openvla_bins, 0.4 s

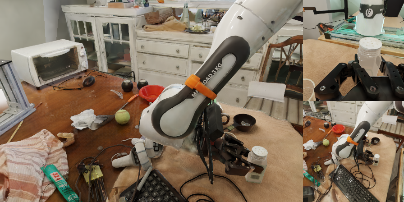R 294 173 546, 94 33 -5, -21 50 -84, 44. Camera 523, -2 -86 -51

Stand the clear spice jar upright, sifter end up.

128 138 134 128 128 128 9
